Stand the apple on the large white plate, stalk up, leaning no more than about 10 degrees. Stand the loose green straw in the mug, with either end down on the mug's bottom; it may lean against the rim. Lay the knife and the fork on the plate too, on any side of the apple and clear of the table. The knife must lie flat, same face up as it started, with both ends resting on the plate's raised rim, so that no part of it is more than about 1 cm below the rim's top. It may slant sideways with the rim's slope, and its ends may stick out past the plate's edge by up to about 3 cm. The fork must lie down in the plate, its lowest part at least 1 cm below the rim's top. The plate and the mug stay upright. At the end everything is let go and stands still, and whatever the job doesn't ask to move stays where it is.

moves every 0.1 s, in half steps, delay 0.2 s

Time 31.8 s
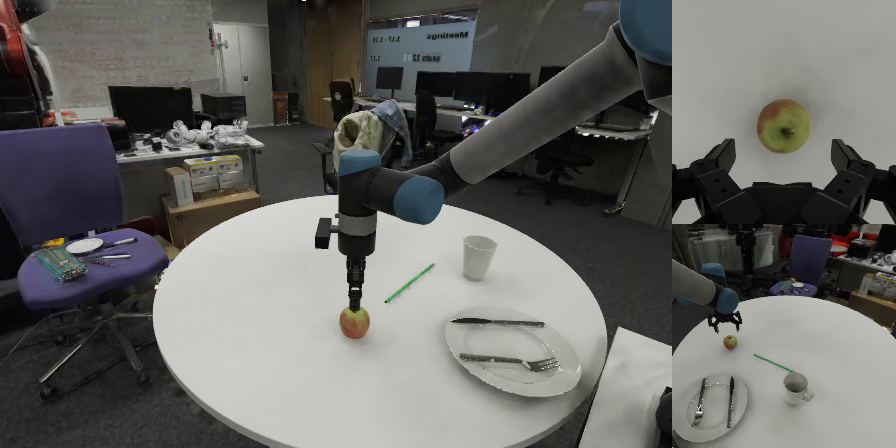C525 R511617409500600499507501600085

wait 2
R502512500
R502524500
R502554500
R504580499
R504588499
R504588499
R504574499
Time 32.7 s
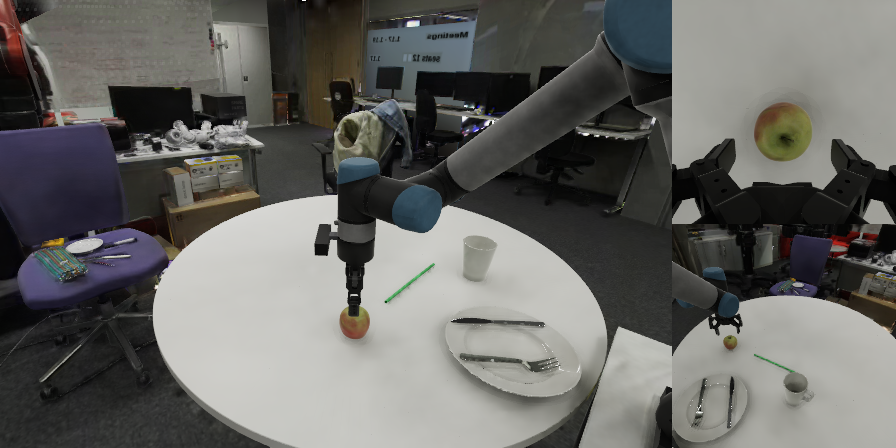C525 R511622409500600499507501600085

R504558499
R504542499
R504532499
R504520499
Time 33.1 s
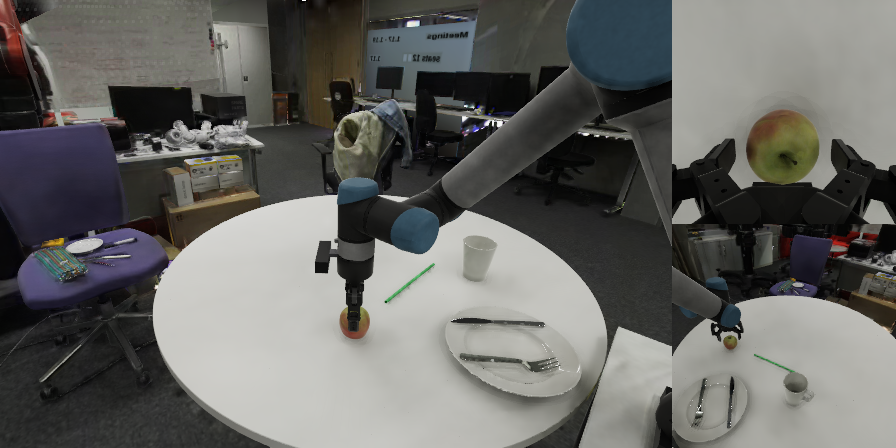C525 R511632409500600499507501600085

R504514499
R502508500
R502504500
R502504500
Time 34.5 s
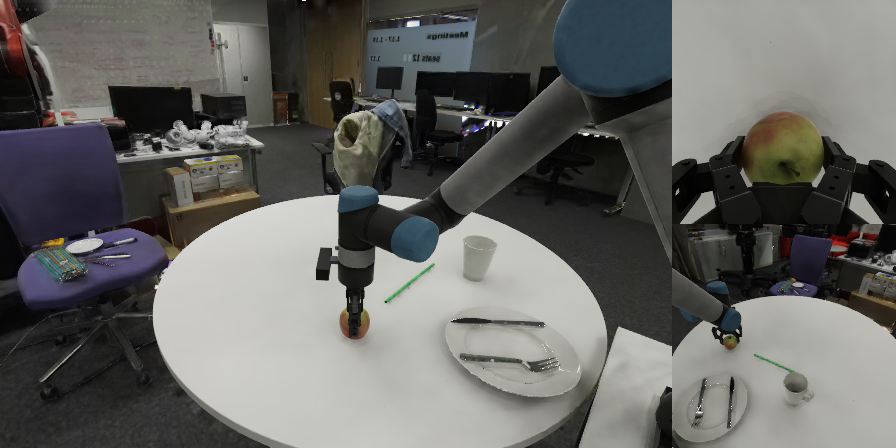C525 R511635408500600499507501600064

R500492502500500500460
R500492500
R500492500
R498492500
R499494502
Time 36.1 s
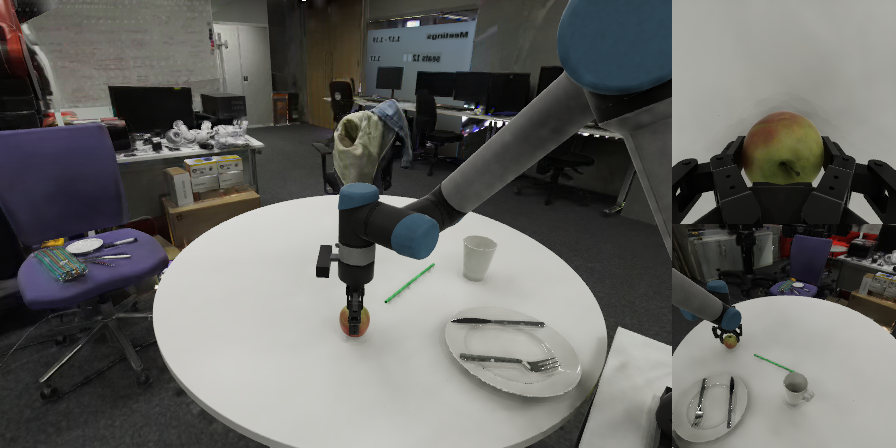C525 R511633409500600499507501600064

R575438486500476500490
R613444481500464500490
R654454473500452500490
R685464467500442500490
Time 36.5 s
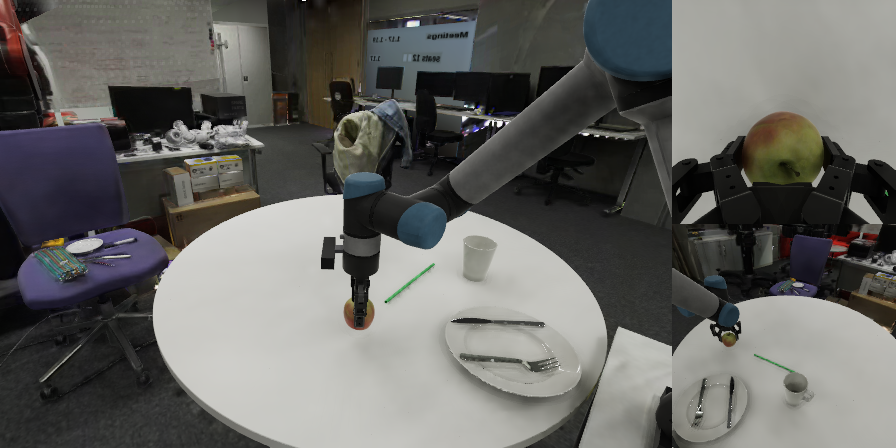C525 R515627408500600499502501600064

R705468464500436500490
R717472461500432500490
R720474458500430500490
R722474458500430500490
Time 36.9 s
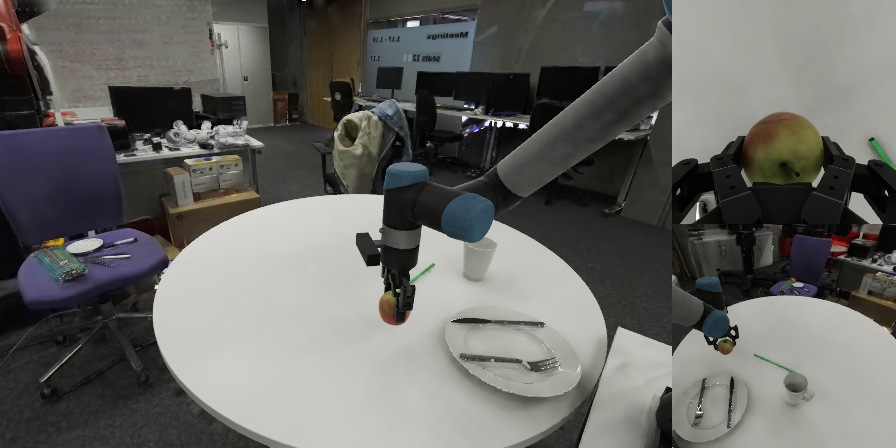C525 R535622405500600499480501598063

R720474456500430500490
R718476457500432500490
R698478460500438500490
R676482463500444500490
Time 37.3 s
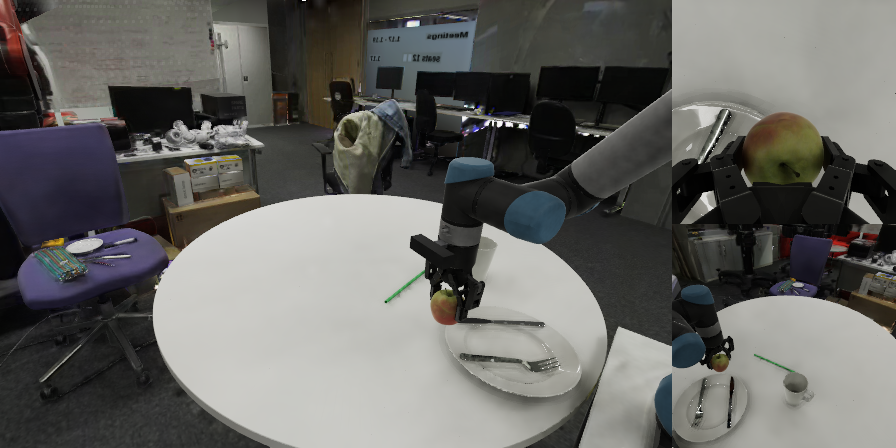C525 R562618401500600499452501588063

R636488469500456500490
R605492474500466500490
R568496481500478500490
R542498488498488500490
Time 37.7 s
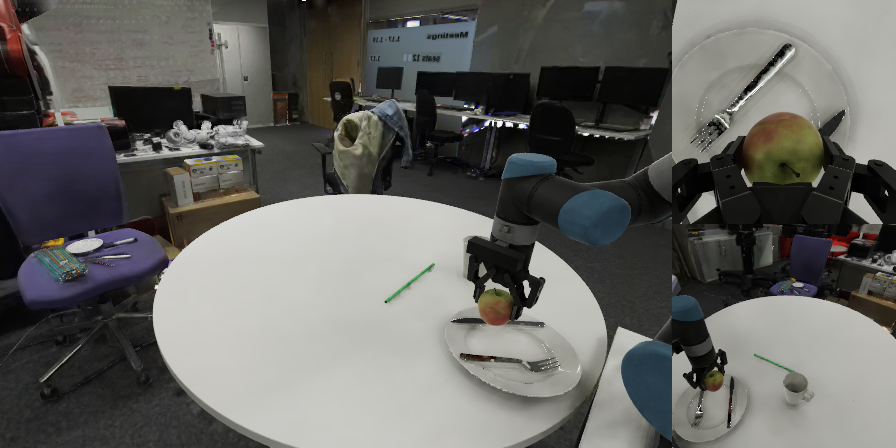C525 R584616397500600500433500574063

R523500492498494500490
R511502495
R505502495
R503502495
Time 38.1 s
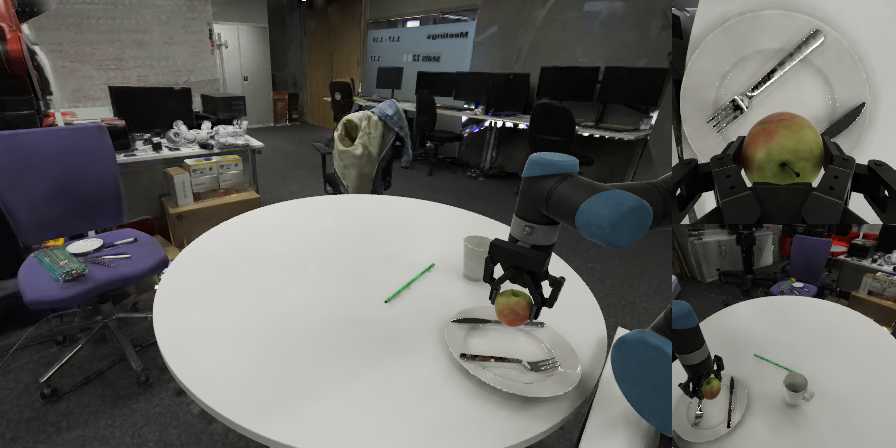C525 R590615396500600500428500569063

R503502495
R501502498
hold
hold
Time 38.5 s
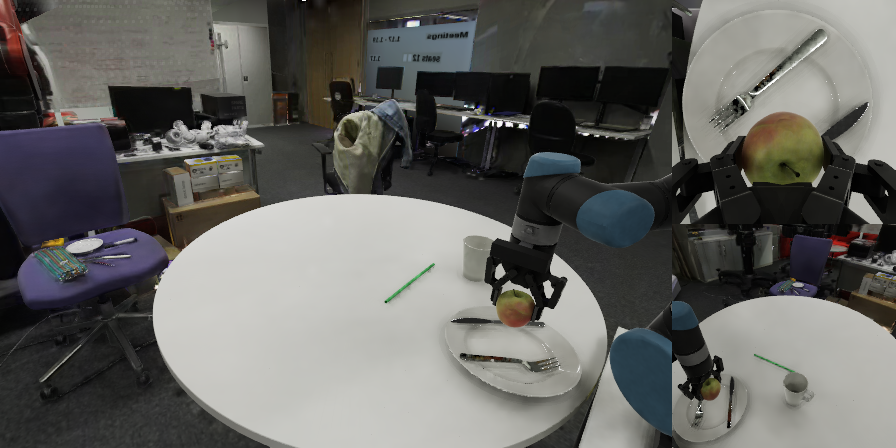C525 R590615395500600499428500569063

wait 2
R500512500
R500522500
R500548500
R500572500
R500578500
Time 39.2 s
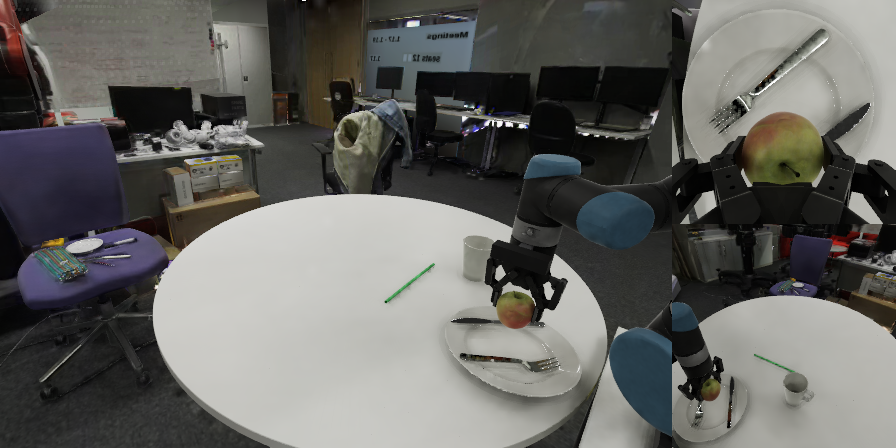C525 R590616395500600499428500569063

R500578500
R500566500
R500552498
R500538498
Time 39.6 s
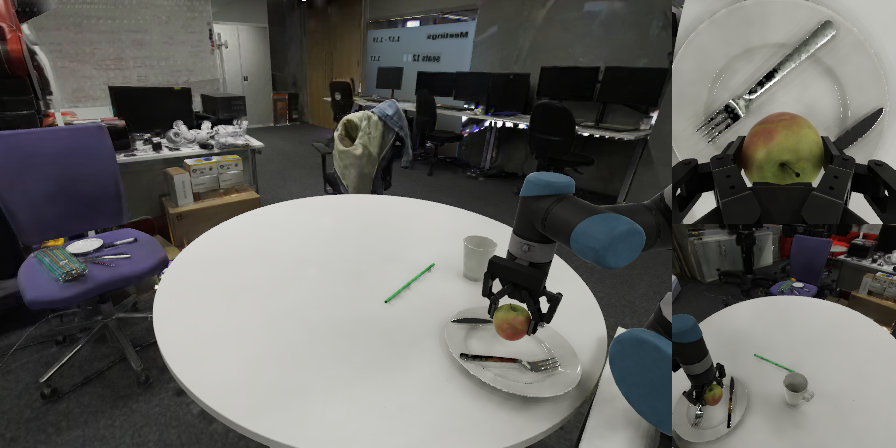C525 R590625395500600499428500569063

R500528498
R500518500
R500512500
R500508500
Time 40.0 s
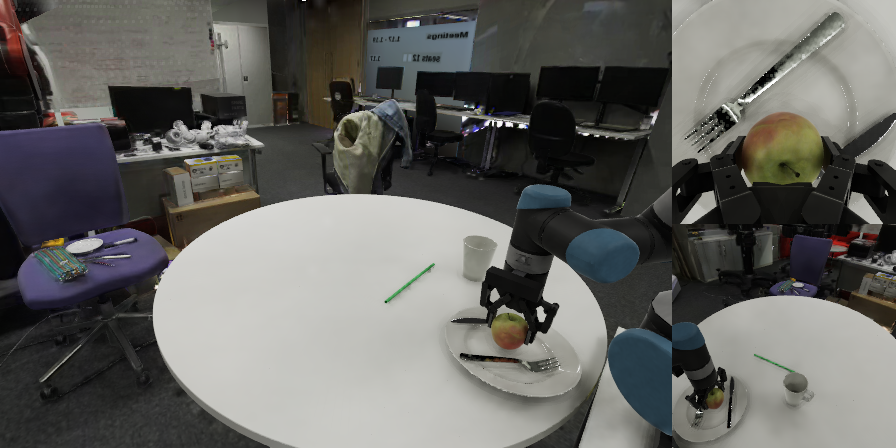C525 R590630395500600499428500569063

R500504500
hold
hold
R500502498500500500521
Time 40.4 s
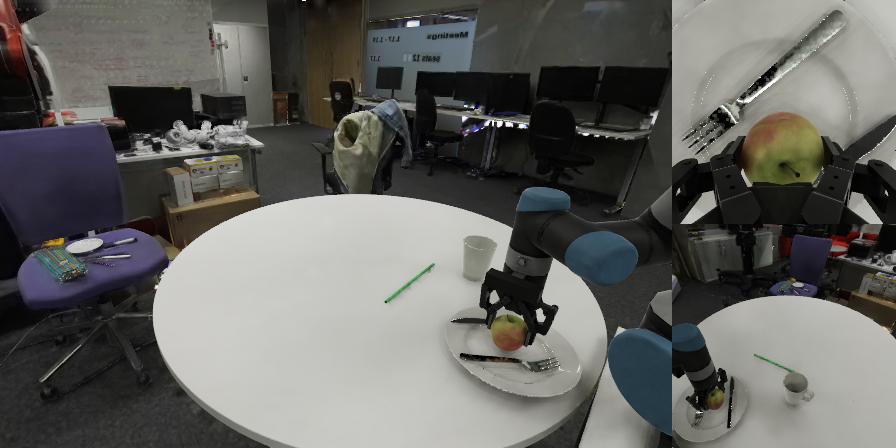C525 R590631395500600499428500569063

R500502500500500500521
R500502500500500500521
R500502500500500500521
R500502500500500500517
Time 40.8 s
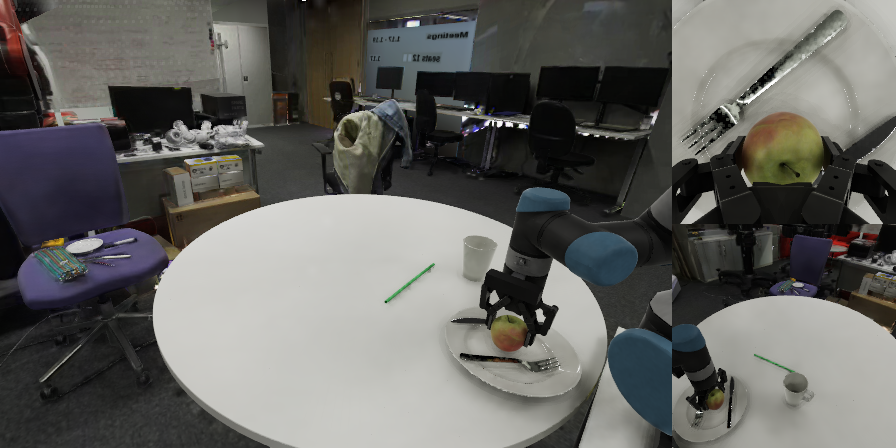C525 R590631395500600499428500569066

hold
hold
hold
R500486500
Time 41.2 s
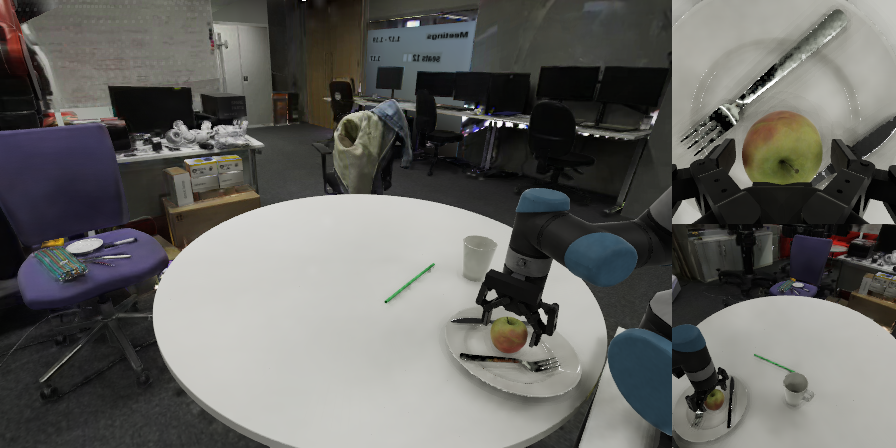C525 R590631395500600499428500569085

R500474500
R497452511
R493432522499500502500
R487428555493500506500
R481428581490500511500
R472440622485498516500
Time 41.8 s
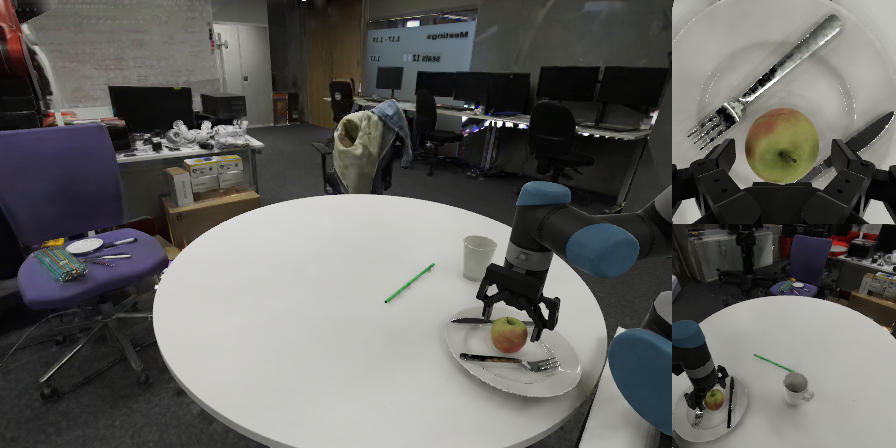C525 R590627396500600498428501569085

R465450653480498519500
R460462681477498524500
R457468696473498525500
R456474706474498527500
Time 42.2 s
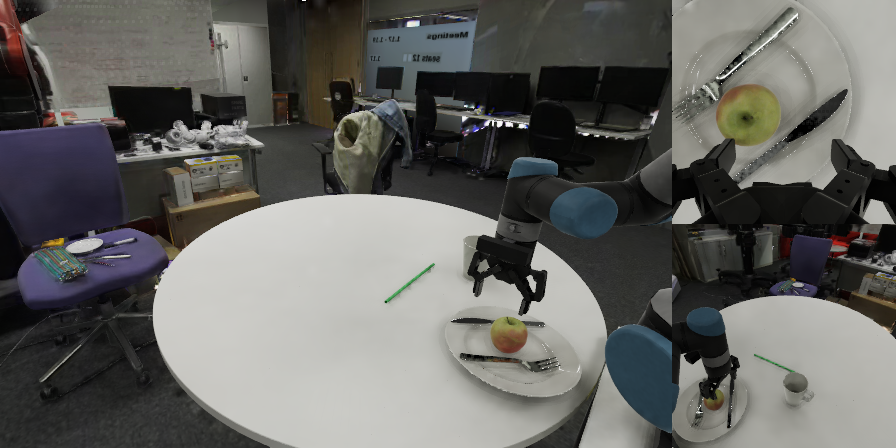C525 R587620408494600492428501569085

R455476711472498528500
R454478713472498528500
R454478713472498528500
R454478713472498528500
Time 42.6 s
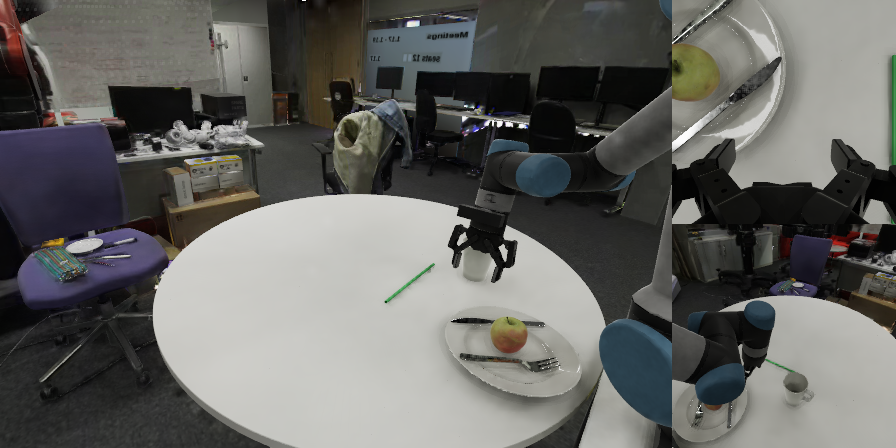C525 R581616432484597481427501568085

R455478711472498528500
R458480691473498525500
R464482674475498523500
R472486637480498517500
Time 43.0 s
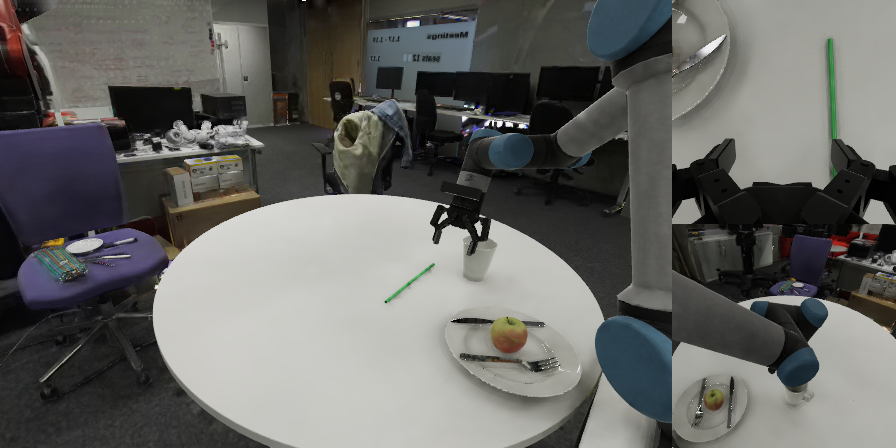C525 R576614458473591470426501567085

R478488604485498514500
R486492567490500509500
R492494541495500505500
R497496521
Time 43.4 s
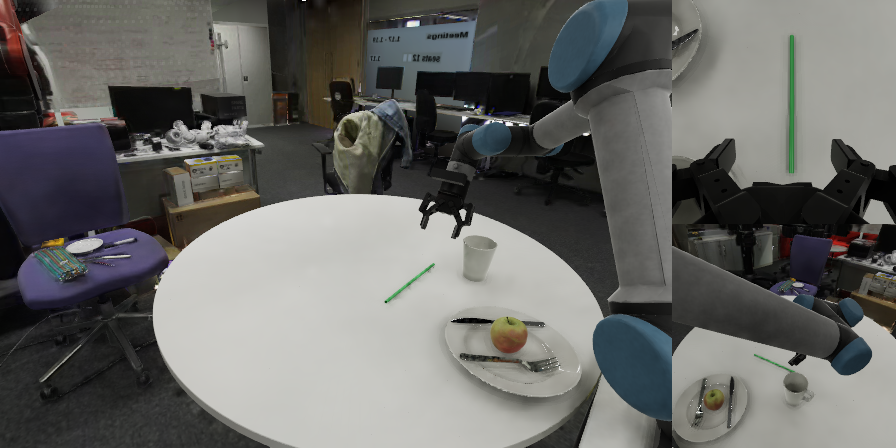C525 R572612475466586461426501567085

R499498513
R501498506
R501498504
hold
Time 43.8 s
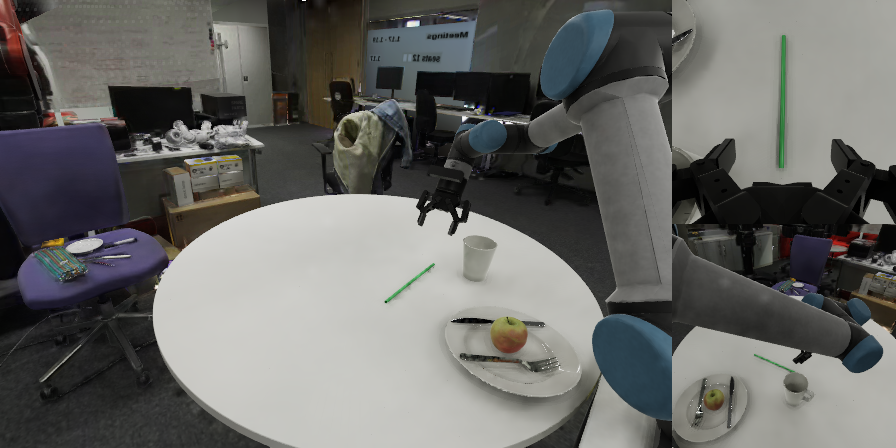C525 R571612479465585460426501567085

hold
hold
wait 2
R496508493500500500460
R491514488500500500460
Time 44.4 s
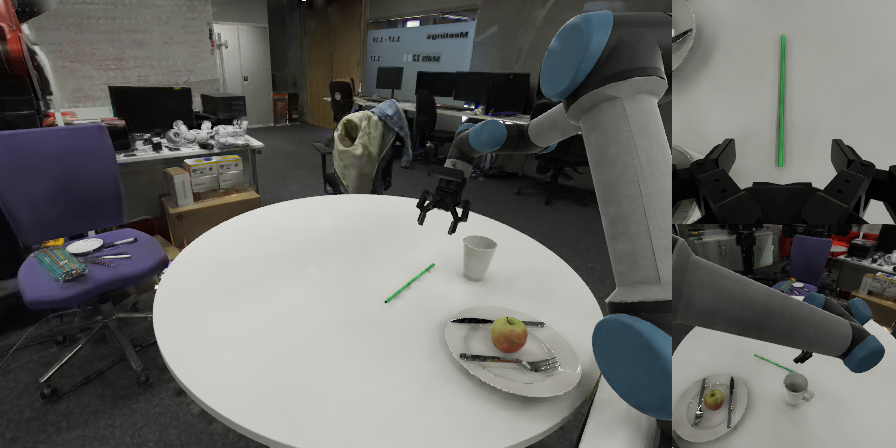C525 R571612479465585460426500567085

R476536469500500500460
R462554454
R444582433500500500464
R432602418500502500479
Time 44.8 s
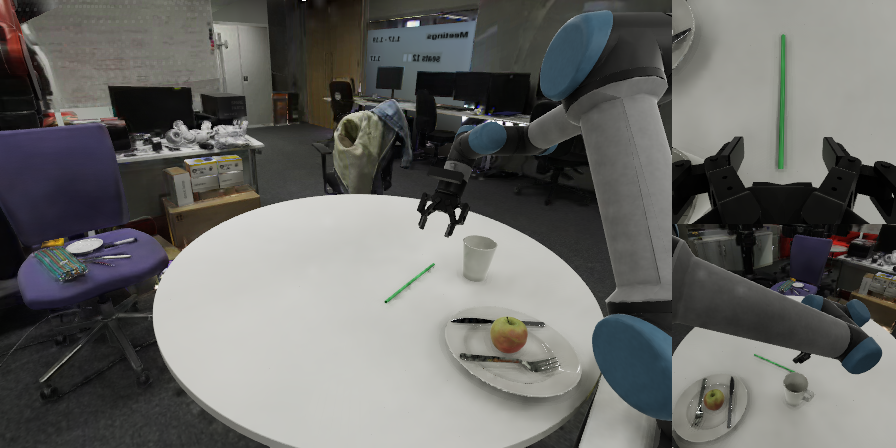C525 R570614478465585460426500567063

R432608418500502500489
R435610419500502500489
R447594435
R456580447
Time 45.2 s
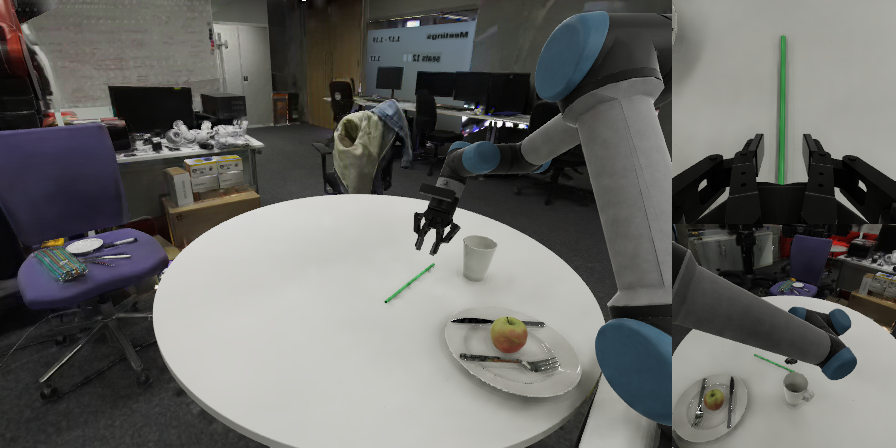C525 R563624470464585460426500567035

R468560461
R476546471
R483532480
R488524484
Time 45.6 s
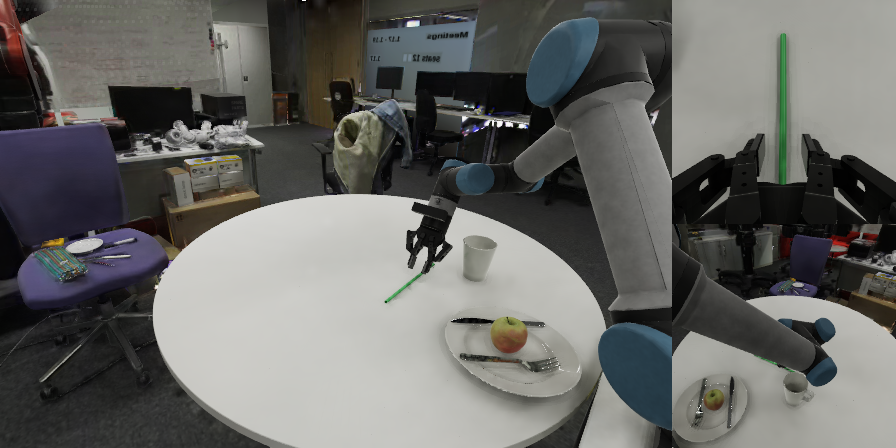C525 R558634464464585461426500568034

R491516490
R494510491
R494508493
R496504493
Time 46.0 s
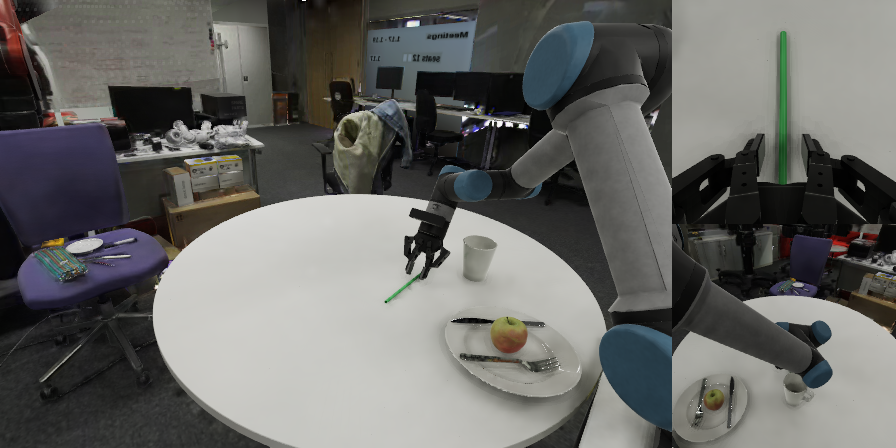C525 R557637462464585461426500568034

R497504495
R497502495
R497502497
hold
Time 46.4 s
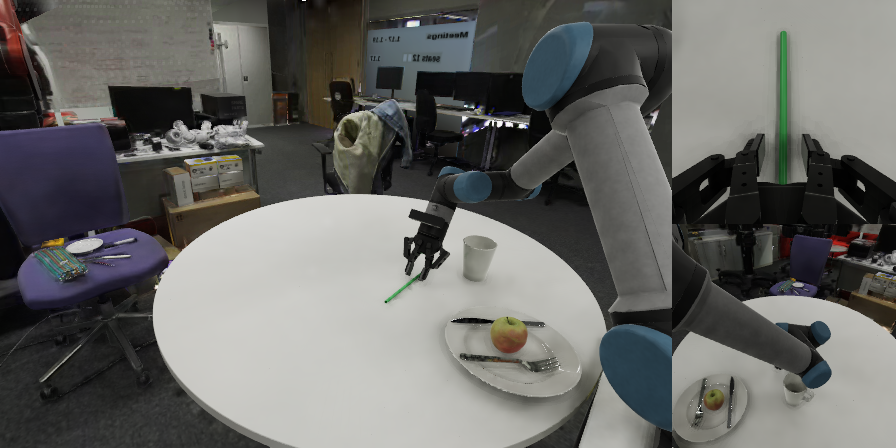C525 R556638462464585461426500568034

hold
hold
hold
hold
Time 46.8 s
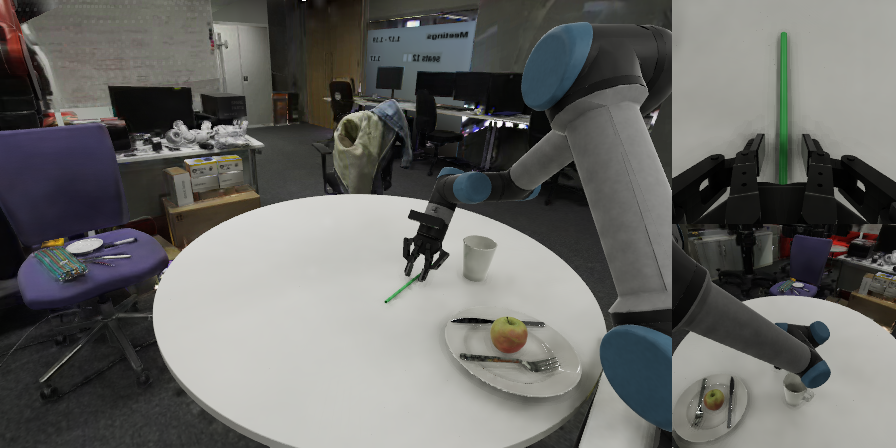C525 R556638461464585460426500568034

R502500501500500500466
R502500501500500500466
R502500501500500500466
hold
R500500502500500500481
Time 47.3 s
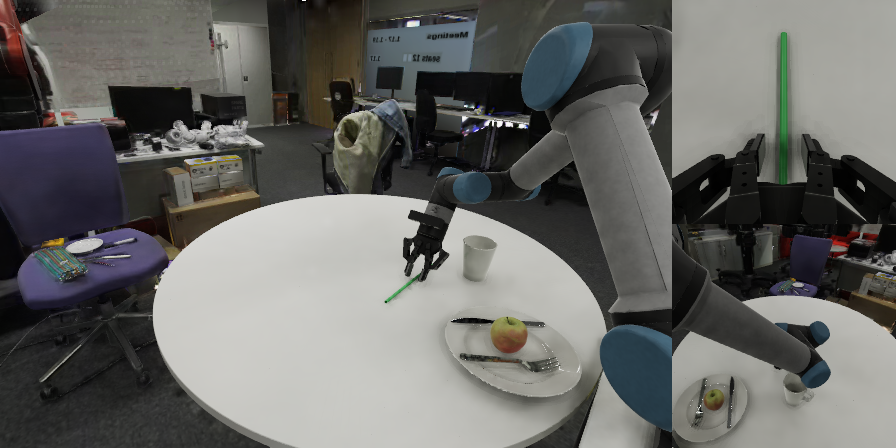C525 R556638461464585460426500568026

R500500502500500500494
R500500502500500500493
R500488502500500500493
R500476500
R500440500
R500406502
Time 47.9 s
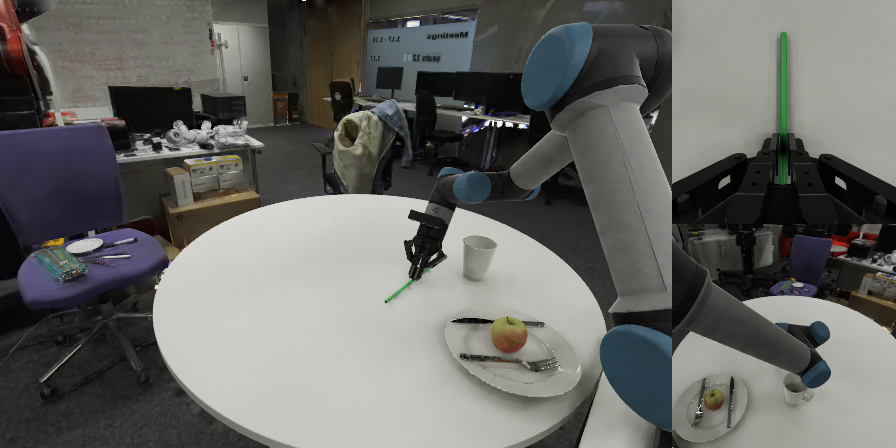C525 R556638461464584460426501568007

R503376503502500500493
R505358505503500497493
R512352507509500494493
R518352508512500491493
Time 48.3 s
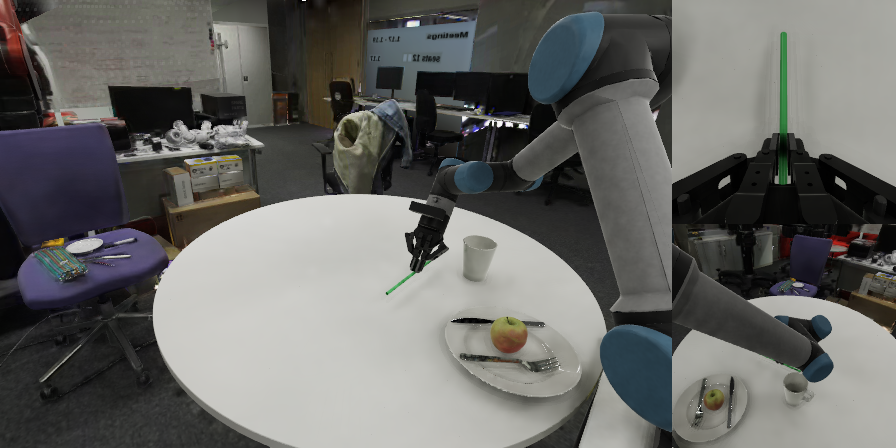C525 R556630461464584460426501568007

R529358509518500487493
R538364511520500483493
R551376514527500477493
R562384518533500473493
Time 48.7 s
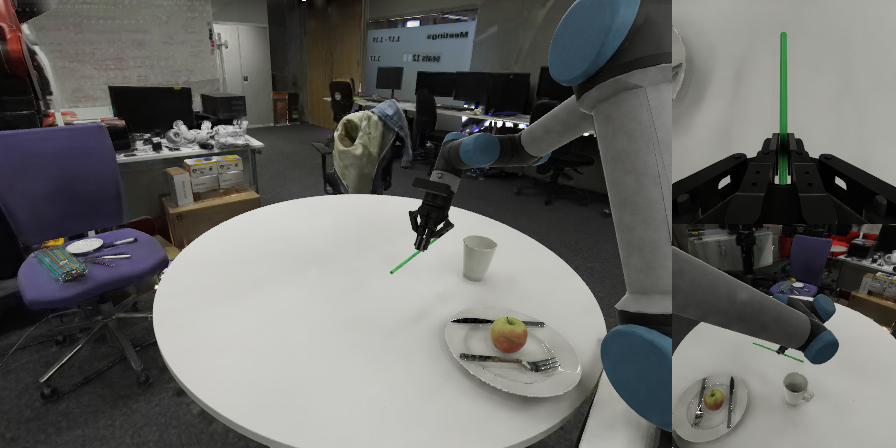C525 R558613462467587463426501567007

R573398521537500468493
R581408521541500465493
R595418526548500459493
R608422527553500454493
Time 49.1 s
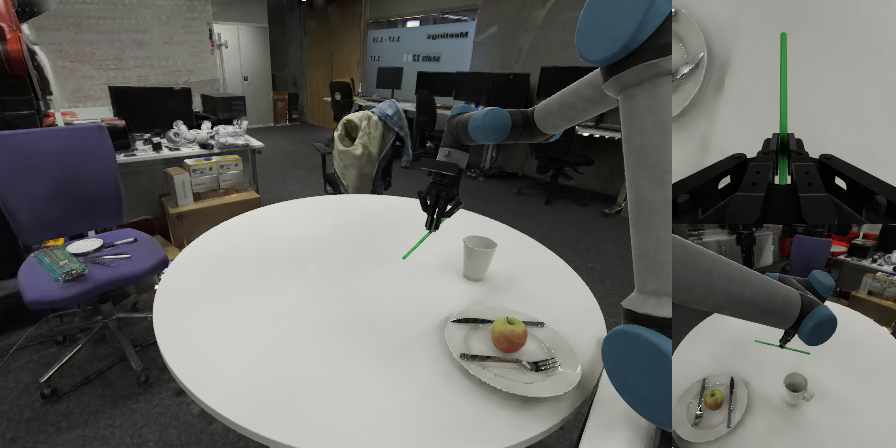C525 R566600464477594473426501567007

R630420534564500443493
R647414538573500435493
R654412540576500432493
R656408540578502431493
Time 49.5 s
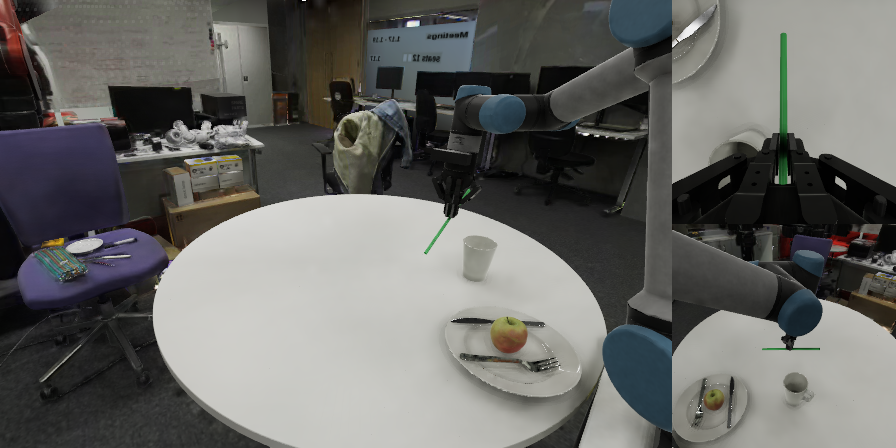C525 R579592468496600494426501567007

R638416534570502440493
R622424528561502446493
R593438518548500459493
R569452512537500468493
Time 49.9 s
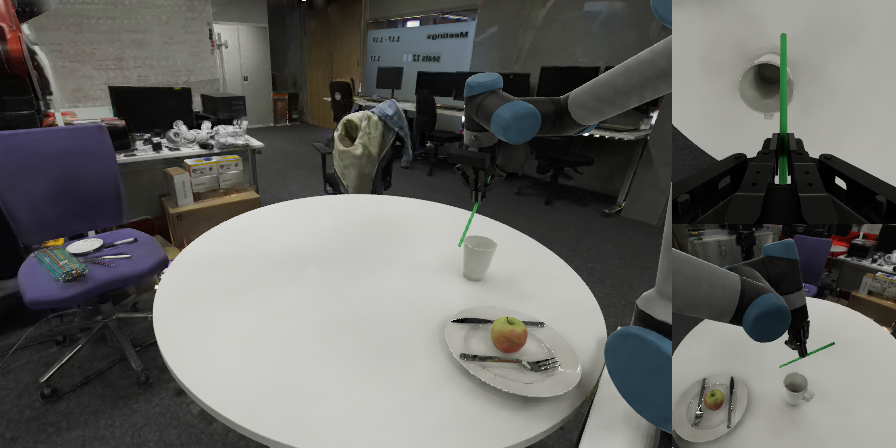C525 R595584472521596521426501567007

R543466506524500480493
R523476503516500488493
R510484500509500494493
R504488499
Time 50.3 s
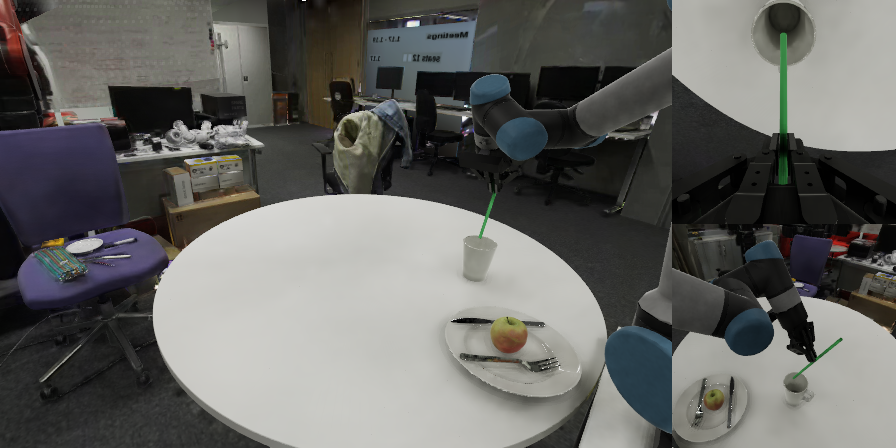C525 R607578475537585538427501568007

R500490498
R498490499
R498492499
R498492499
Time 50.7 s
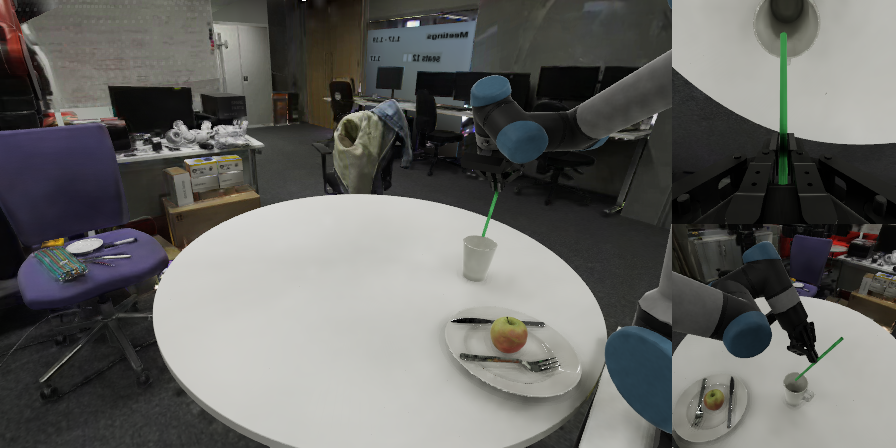C525 R608577475539583540427501568007

R498496499
hold
hold
hold
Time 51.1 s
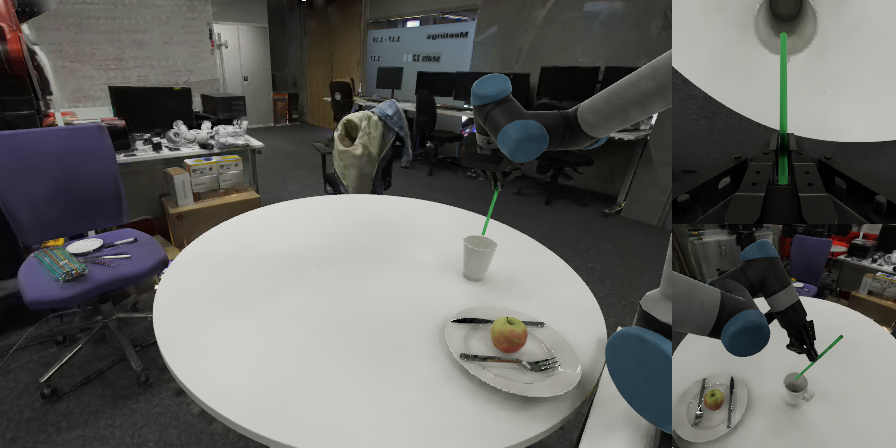C525 R608576475539583541427501568007

hold
R500514502
R499526502
R496564499
R493598496
R489630490
R486650487
